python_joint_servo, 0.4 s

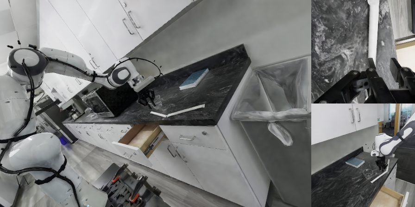R joints 33 24 -22 -115 13 135 -76, 585 124 84, -1 0 -100, -98 21 1, 30. Camera 120 -692 382, 50 81 -30, 62 -58 -53
arm.servo_j([0.583, 0.417, -0.390, -2.012, 0.226, 2.358, -1.319])
arm.gripper.move(0.030)

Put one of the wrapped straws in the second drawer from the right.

arm.servo_j([0.571, 0.509, -0.366, -2.013, 0.279, 2.466, -1.348])
